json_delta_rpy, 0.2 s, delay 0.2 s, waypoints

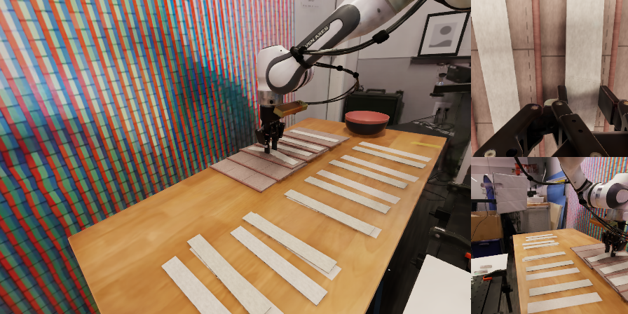R 720 84 43, -1 4 -100, -1 100 4, 33. Camera 187 673 396, 71 -56 -43, -65 -76 -9

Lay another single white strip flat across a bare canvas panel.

{"arm": {"position": {"x": 7.4, "y": -2.2, "z": -13.9}, "rotation": {"roll": 0.5, "pitch": -0.5, "yaw": 1.2}, "grip": 0.00}}
